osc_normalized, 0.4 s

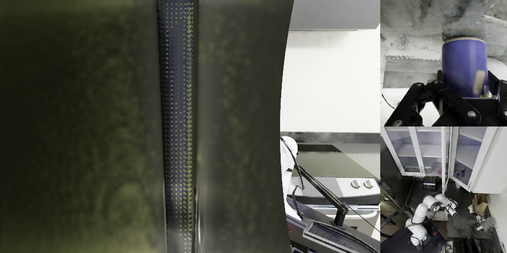R 589 107 55, 35 79 -51, -91 40 -1, 68. Camera -346 808 785, 69 -64 -34, -68 -74 0

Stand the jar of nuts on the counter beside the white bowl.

[0.001, 0.004, -0.022, 0.000, 0.000, 0.000, 0.34]
